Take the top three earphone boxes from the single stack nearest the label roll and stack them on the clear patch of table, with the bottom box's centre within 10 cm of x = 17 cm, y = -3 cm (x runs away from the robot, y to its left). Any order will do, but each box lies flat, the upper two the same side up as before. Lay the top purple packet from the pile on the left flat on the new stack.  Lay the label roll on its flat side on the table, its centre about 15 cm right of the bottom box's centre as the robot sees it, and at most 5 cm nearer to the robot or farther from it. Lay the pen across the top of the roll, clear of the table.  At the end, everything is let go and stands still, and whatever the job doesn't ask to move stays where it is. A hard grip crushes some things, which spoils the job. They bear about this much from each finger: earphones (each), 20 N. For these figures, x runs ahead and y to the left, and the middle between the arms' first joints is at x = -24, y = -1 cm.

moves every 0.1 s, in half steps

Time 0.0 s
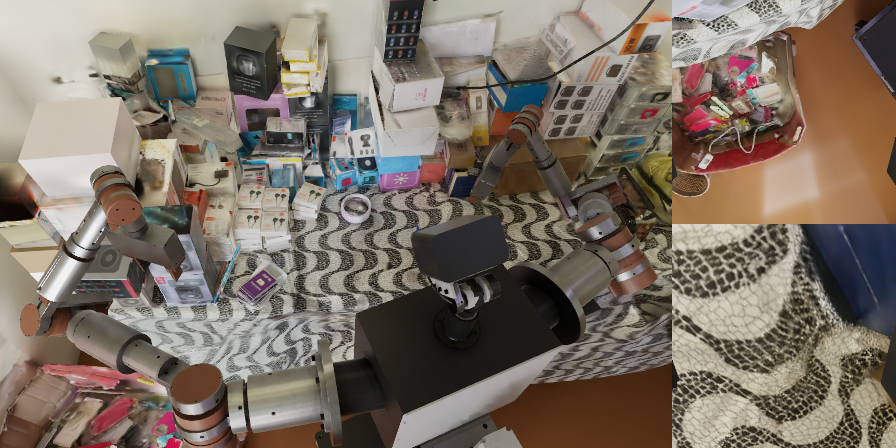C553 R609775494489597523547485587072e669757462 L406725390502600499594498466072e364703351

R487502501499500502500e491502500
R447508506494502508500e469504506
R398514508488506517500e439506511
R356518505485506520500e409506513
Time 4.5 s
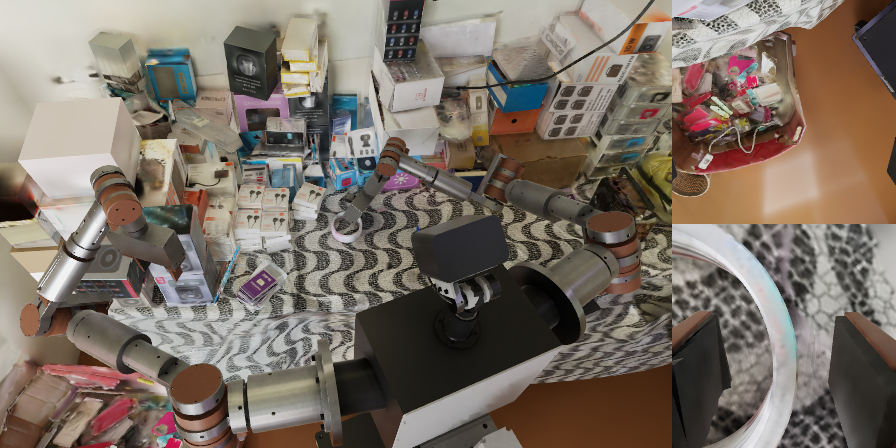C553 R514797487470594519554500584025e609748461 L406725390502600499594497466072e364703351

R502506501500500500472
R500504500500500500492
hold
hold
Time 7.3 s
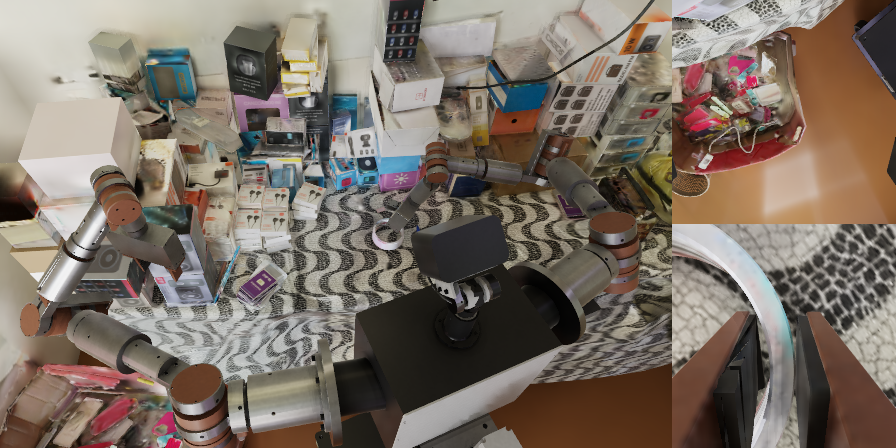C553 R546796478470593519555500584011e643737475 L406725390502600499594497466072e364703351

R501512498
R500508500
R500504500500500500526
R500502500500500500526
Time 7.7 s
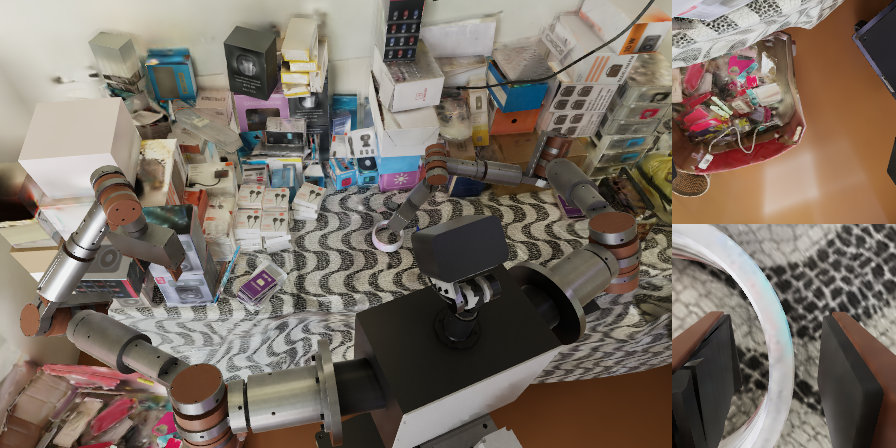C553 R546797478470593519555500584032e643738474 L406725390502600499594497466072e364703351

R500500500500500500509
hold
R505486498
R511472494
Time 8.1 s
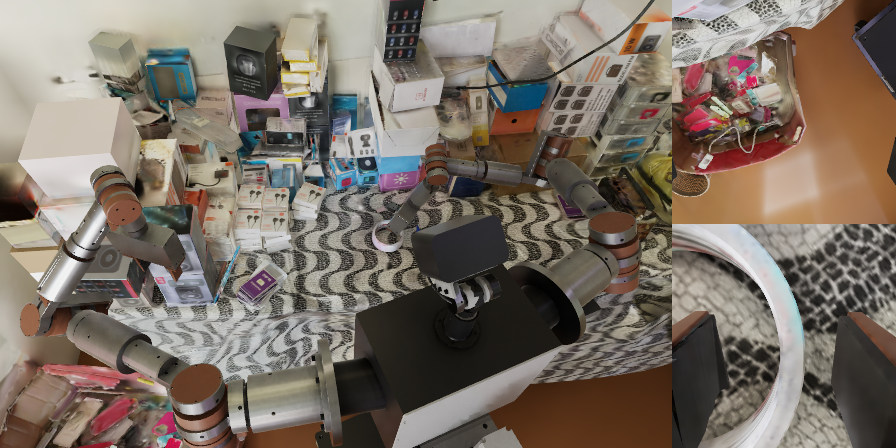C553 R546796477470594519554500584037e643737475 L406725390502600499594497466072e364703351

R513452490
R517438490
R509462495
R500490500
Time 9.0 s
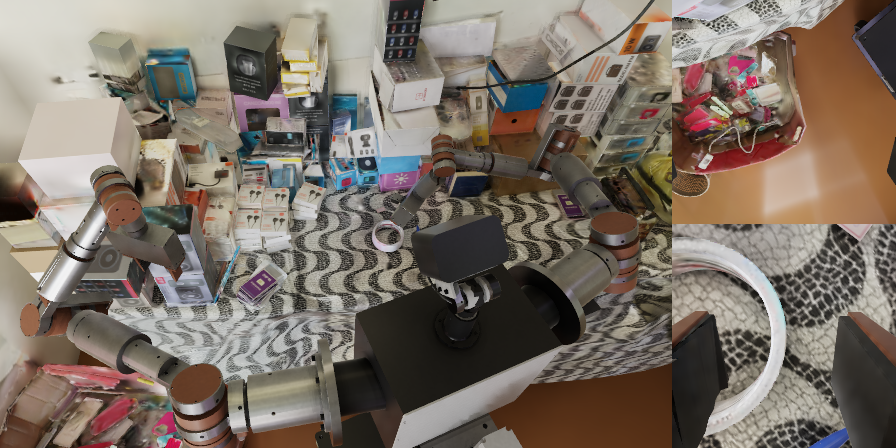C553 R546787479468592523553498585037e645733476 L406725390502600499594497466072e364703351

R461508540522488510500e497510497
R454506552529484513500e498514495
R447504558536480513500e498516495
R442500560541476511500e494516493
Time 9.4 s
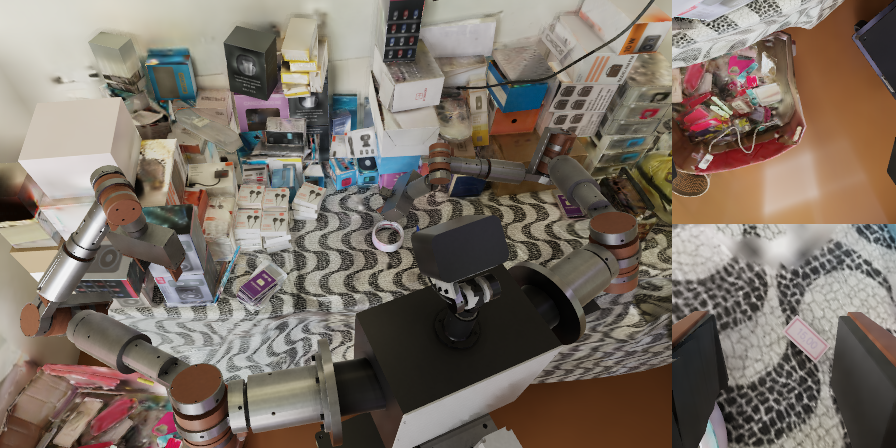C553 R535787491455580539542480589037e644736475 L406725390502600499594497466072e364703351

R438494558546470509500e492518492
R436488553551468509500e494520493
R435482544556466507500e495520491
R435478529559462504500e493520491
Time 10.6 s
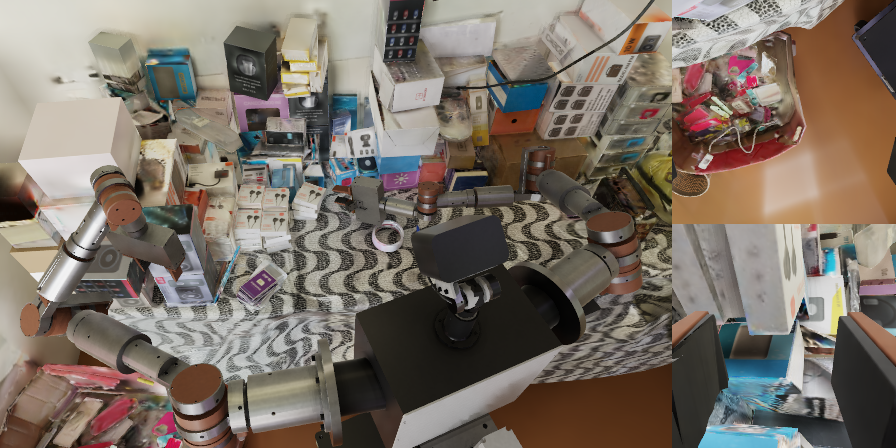C553 R499777491410519540486402517037e641747470 L406725390502600499594497466072e364703351

R487506470524482495500e500508496
R492504483513490499500e499504497
R498502495e498502499
hold
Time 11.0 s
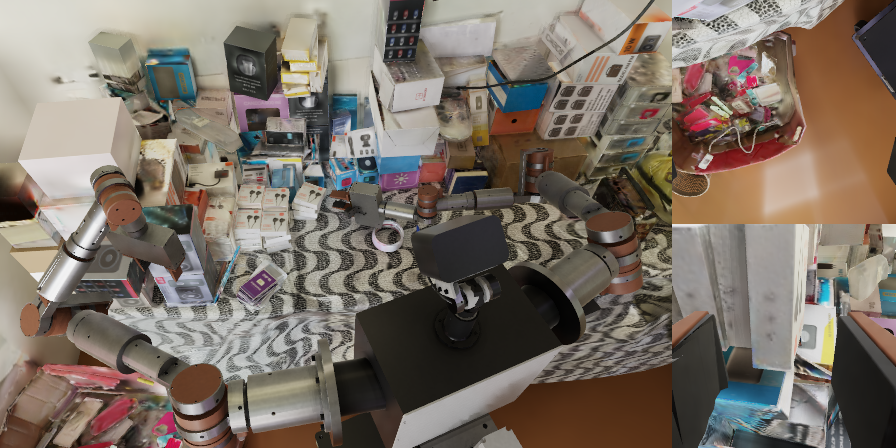C553 R498778488408517536484401507037e640748469 L406725390502600499594497466072e364703351

hold
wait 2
R492502508
R483506514
R480506515498502499500
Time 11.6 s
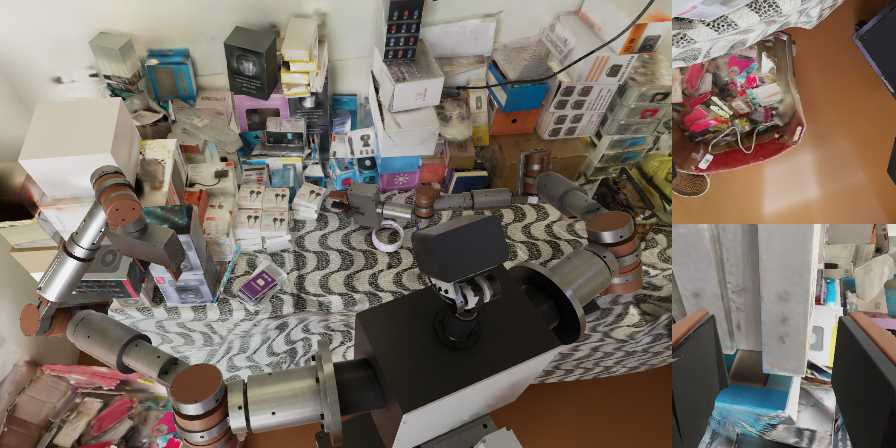C553 R496780490408518536484402507037e639748469 L406725390502600499594497466072e364703351

R480504515
R479502513
R479502513
R477502512500502500500
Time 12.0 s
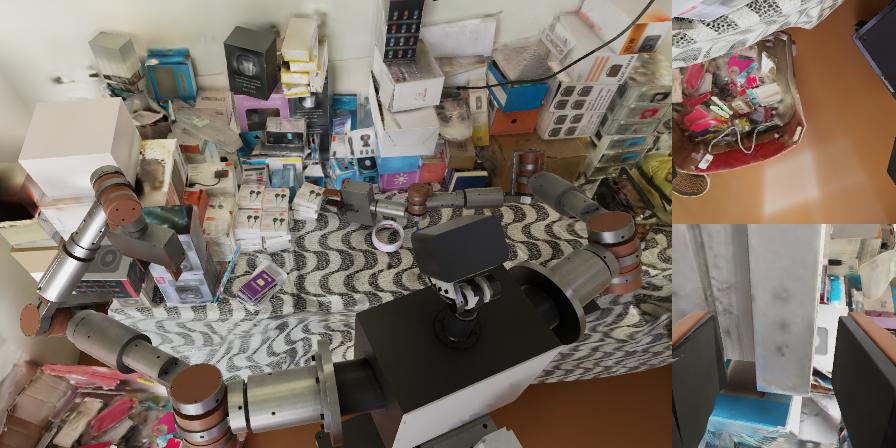C553 R492780492409518536484402508037e635748469 L406725390502600499594497466072e364703351

R476504509
R482502505
R492500503
R497494501501500503491
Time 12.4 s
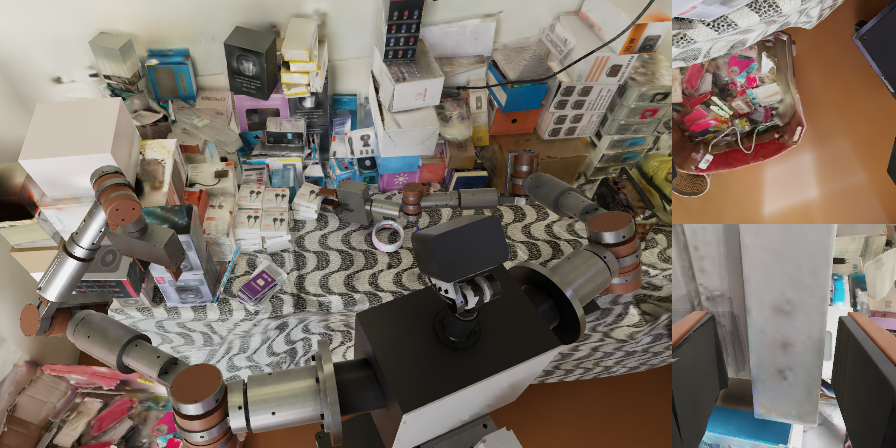C553 R489781494409518537484402508037e631748468 L406725390502600499594497466072e364703351

R497490501502500505491
R500492500504500506491
R503496499502500505493
R502498501501500503491
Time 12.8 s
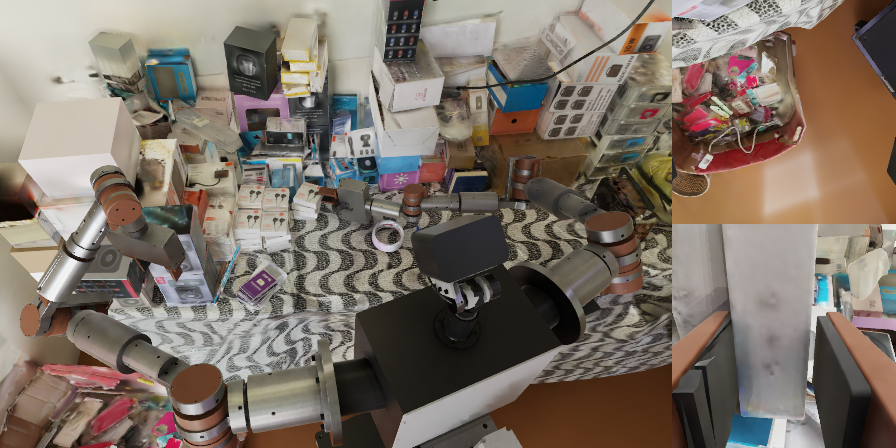C553 R488779494408513537488401505022e632752466 L406725390502600499594497466072e364703351

R500498500500500500493
R500496500
R500494500
R508478492
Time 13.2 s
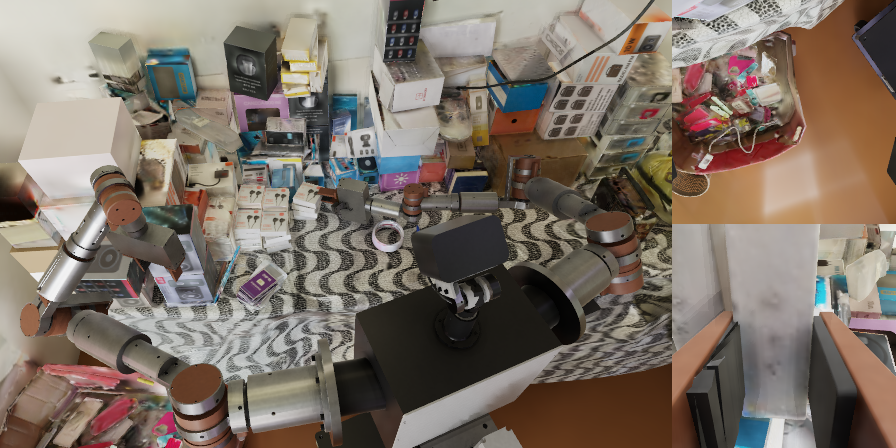C553 R488777493408513537488401506019e632751467 L406725390502600499594497466072e364703351

R516462483
R536448468
R551440452
R532464472
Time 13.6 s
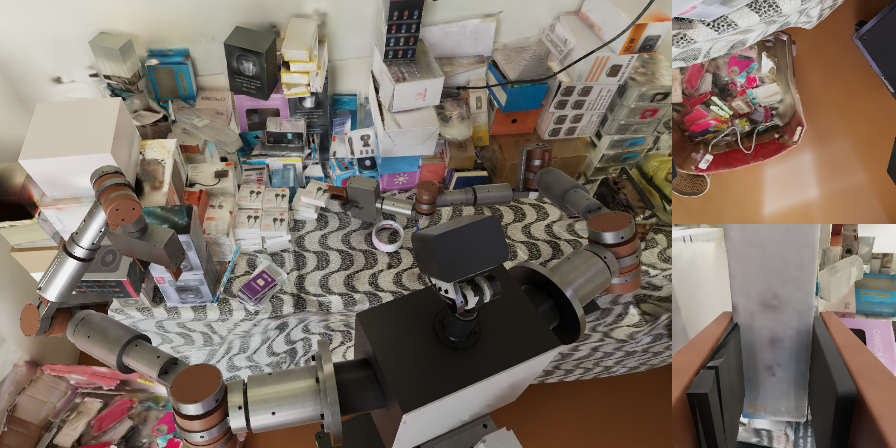C553 R496767486408513537488401506019e639745471 L406725390502600499594497466072e364703351

R507492494
hold
hold
R497502488498498499500e495496502
R488510451492496494500e481478509
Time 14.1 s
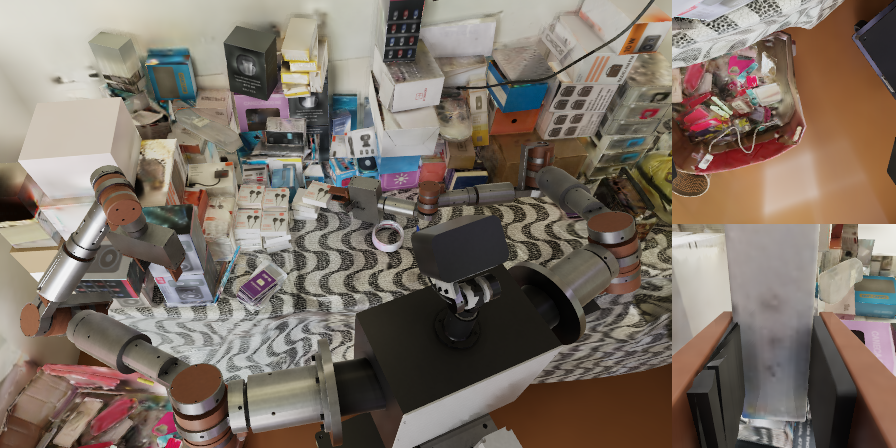C553 R496768484408515537487401507019e638742472 L406725390502600499594497466072e364703351

R486522411482492486500e462452518
R499540386480490476500e451428522
R522554390484494467500e445412522
R549566408490496463500e445404517
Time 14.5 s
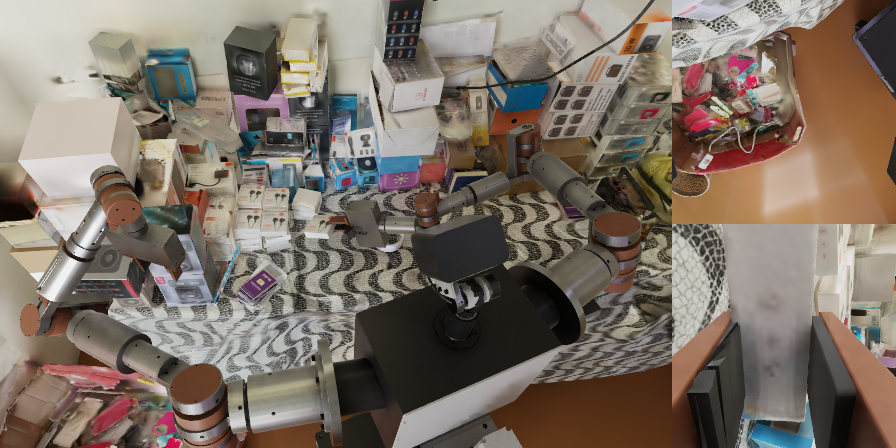C553 R499779461412539529466408521019e629728476 L406725390502600499594497466072e364703351

R568564438497500462500e454408511
R568552468502502466500e465424506
R545530487502502479500e480452502
R516508498501500494500e493480501
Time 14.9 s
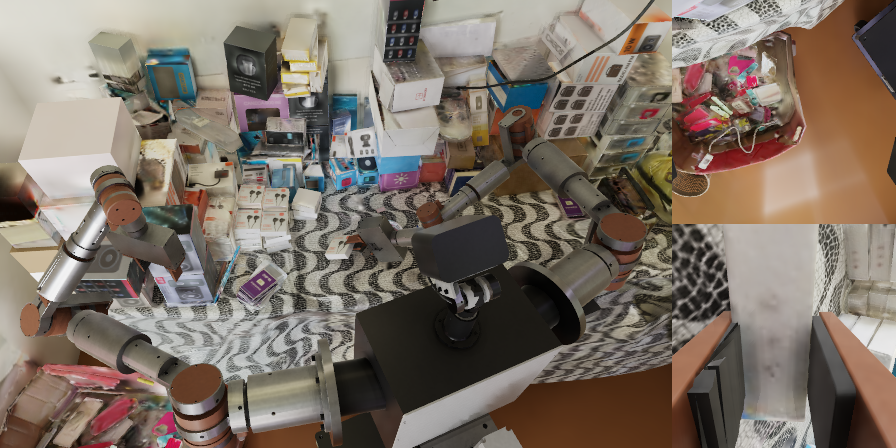C553 R511789455423556530448417522019e622715477 L406725390502600499594497466072e364703351

hold
hold
hold
hold
R501512498
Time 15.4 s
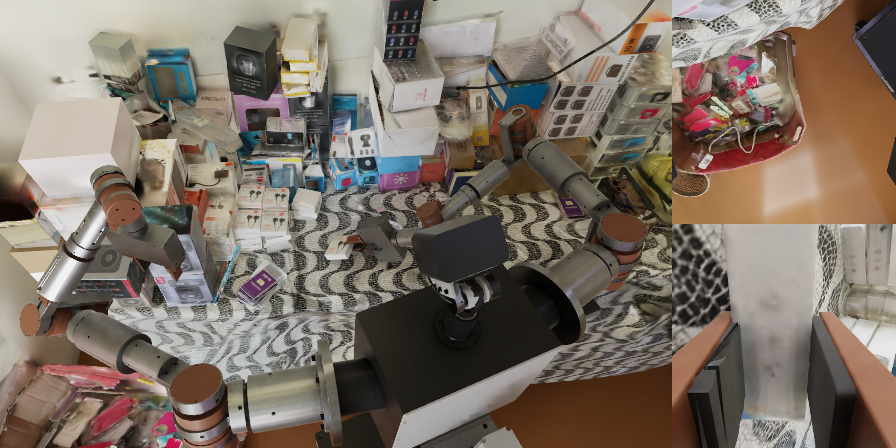C553 R511789454422556529448417522019e622714477 L406725390502600499594497466072e364703351

R501524498503500499500
R501520498
R500512500
R505514498500500500510
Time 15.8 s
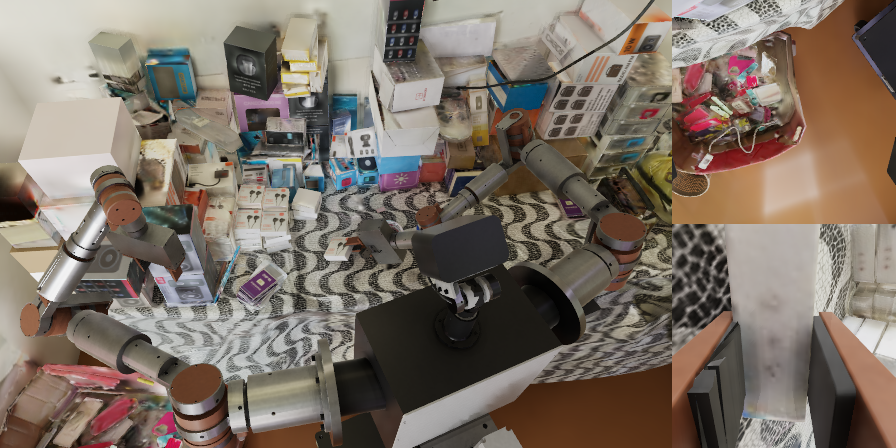C553 R511792455422555530449417521022e622717477 L406725390502600499594497466072e364703351

R511518496500500500510
R518510493
R524502491
R516500494
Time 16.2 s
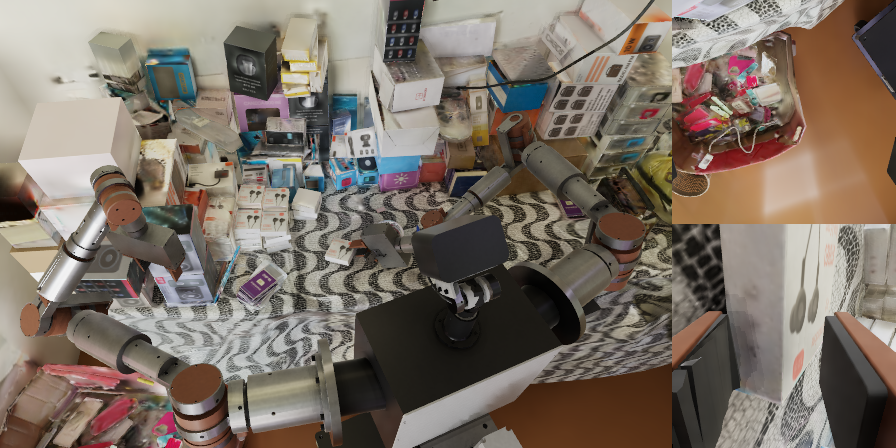C553 R514794453422556530448417521028e624718477 L406725390502600499594497466072e364703351

R518488493
R526472490
R521454492500500500540
R513440495500500500540
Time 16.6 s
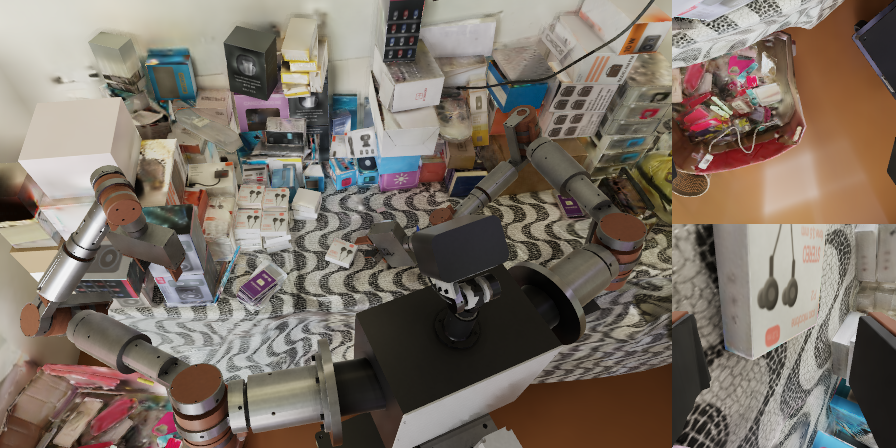C553 R519788450423556529448417521059e626715478 L406725390502600499594497466072e364703351

R504460500500500500522
R499488502
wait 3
R497498501e500498500
R487498501498498504500e494496499
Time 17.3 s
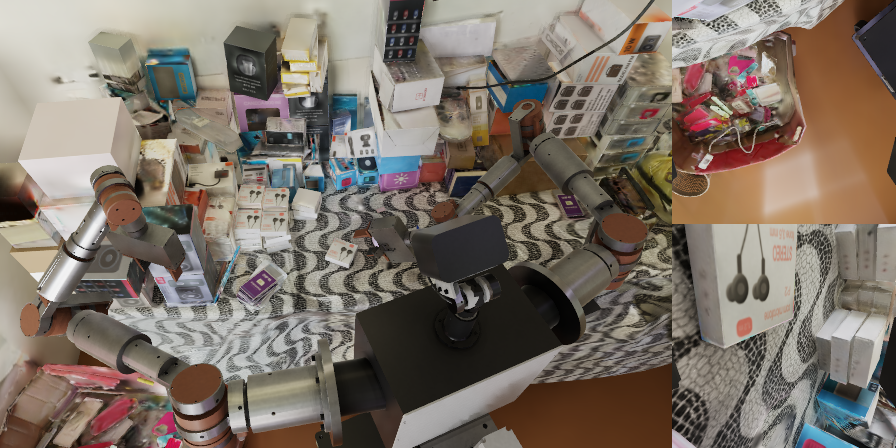C553 R519784451422556529448417521071e626710478 L406725390502600499594497466072e364703351

R473496501496498509500e488492497
R463494504495498511500e482488497
R452494499493494512500e474484495
R444492498492492514500e470480494
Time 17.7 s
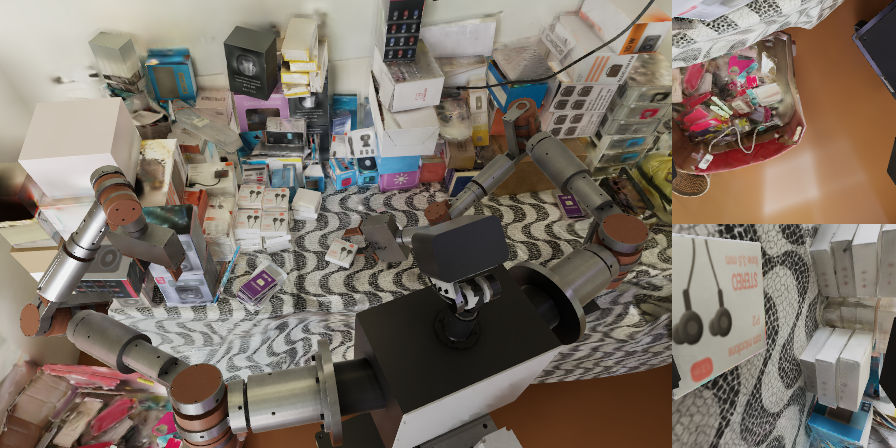C553 R510783451417550524455414525071e622708478 L406725390502600499594497466072e364703351

R442492499491492516500e465478491
R438494497490488513500e461474490
R439496495490484509500e460470487
R440498498489484506500e457468484
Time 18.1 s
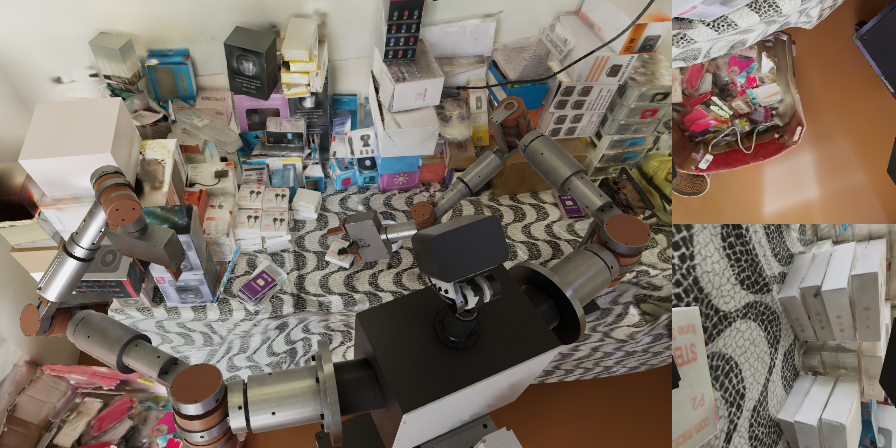C553 R498782450411544513461413528071e615703476 L406725390502600499594497466072e364703351

R444502498490482502500e454466480
R450506500492482499500e453464478
R458510506494482493500e454464476
R467512512497482488500e455462474
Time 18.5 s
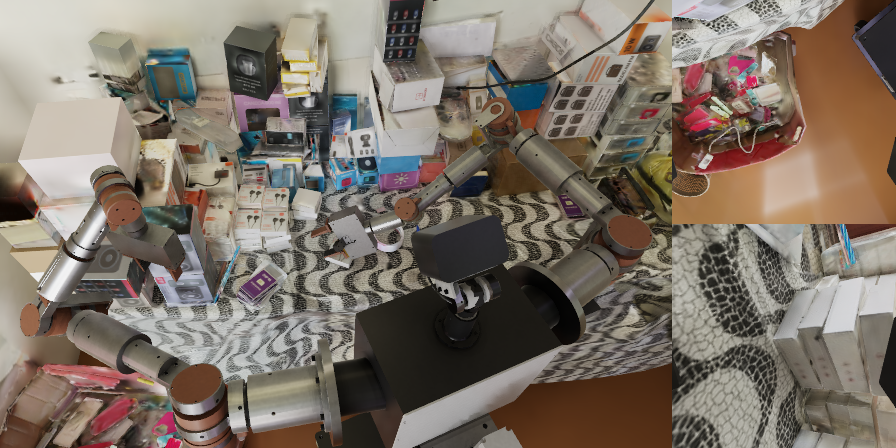C553 R487784450412547495454416529071e604694470 L406725390502600499594497466072e364703351

R473514521499484482500e456460470
R479516532501488477500e457460468
R487512545505492474500e460462467
R493506556507496473500e462462466
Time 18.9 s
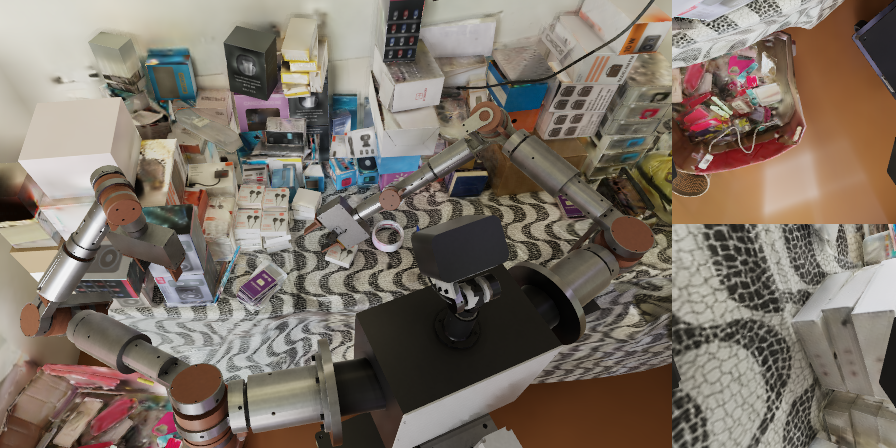C553 R484788458423563488436427525071e595686464 L406725390502600499594497466072e364703351

R497500566512502472500e465464465
R500490572514508473500e467466466
R503484573516508474500e470470468
R505476574516510479500e474474469
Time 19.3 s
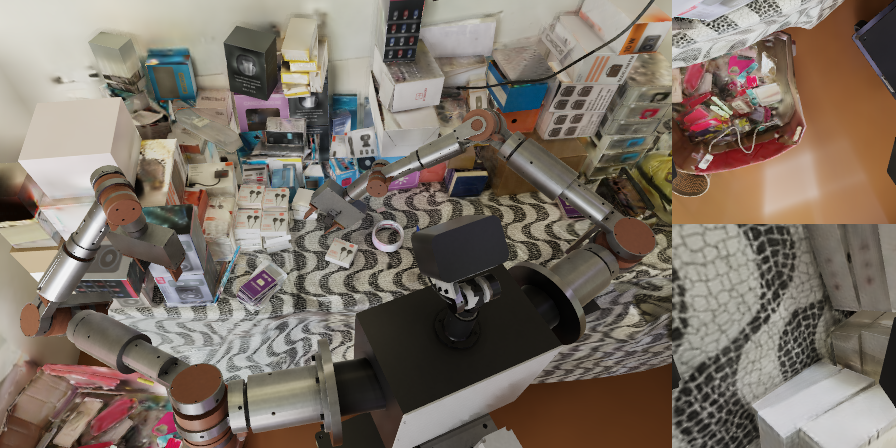C553 R485786473438578499424440522071e588680457 L406725390502600499594497466072e364703351

R503470569514514482500e477476473
R504470561515512485500e482480475
R503472549513510490500e486484481
R502478536508508492500e491490485
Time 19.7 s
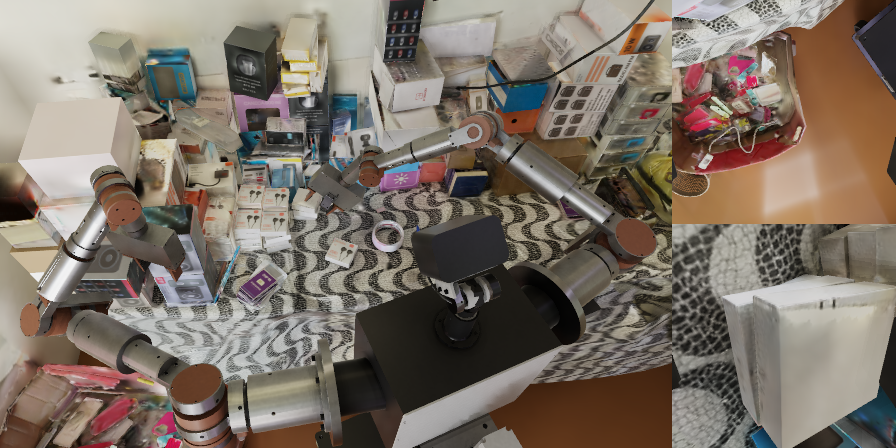C553 R486781485446583511420445524071e585676452 L406725390502600499594497466072e364703351

R500486520504504495500e495494491
R499494506e497498497
hold
hold
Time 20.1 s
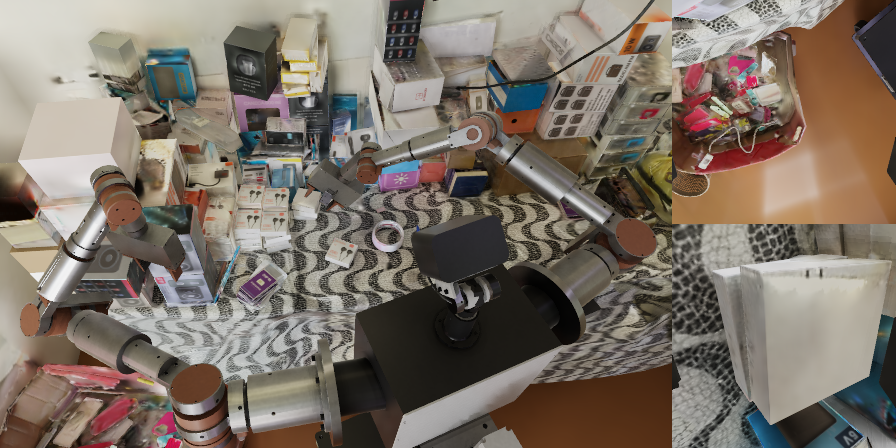C553 R486780488448584514419446524071e584675451 L406725390502600499594497466072e364703351

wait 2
R493504506
R487506514
R487512516
R486516512
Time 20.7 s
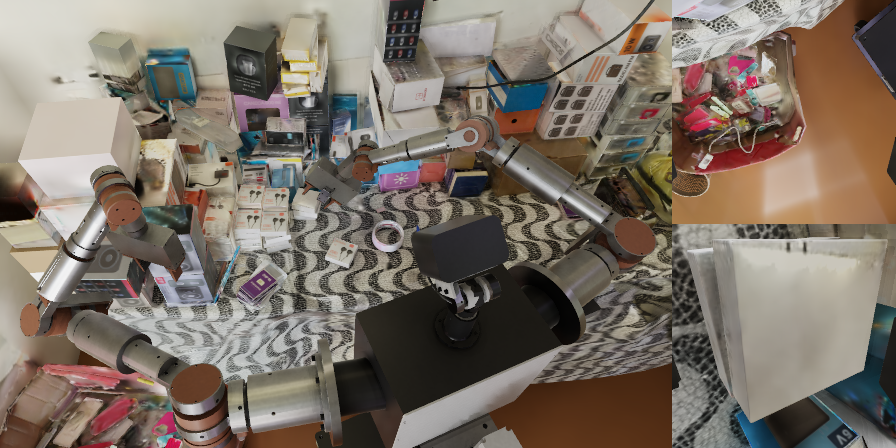C553 R484781491448584514419446524071e583679452 L406725390502600499594497466072e364703351

R486518507
R486518507
R487520505e500538511
R488520503e500538511
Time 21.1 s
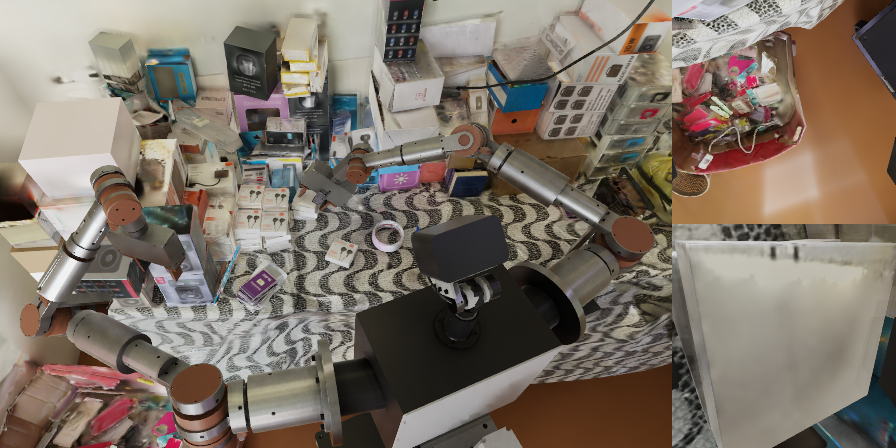C553 R480784491448584514419446523071e581686453 L406725390502600499594497466072e364703351

R494522499
R500520500
R504512500502498505495
R505504498504498511495
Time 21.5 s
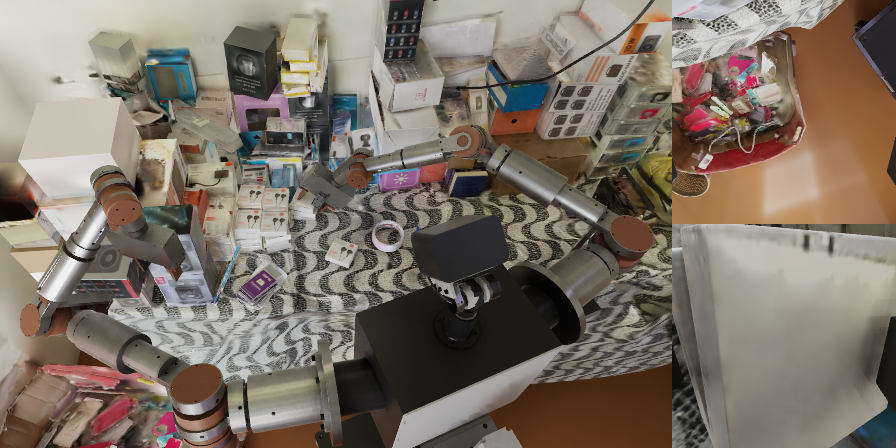C553 R479787491445582514421443523068e582688454 L406725390502600499594497466072e364703351

R510504498505500513492
R512502498504500515493
R513504499504500515491e499474493
R512504498505500518493e467468460
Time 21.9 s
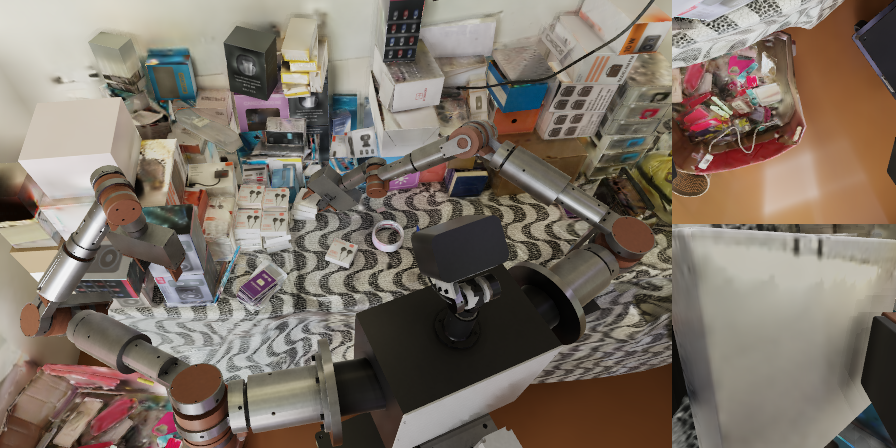C553 R481787492434573517430432522057e582683453 L406725390502600499594497466072e364703351

R509504500505498509500
R504502500e487494486
R505494498505500513500
R510484498509500526500
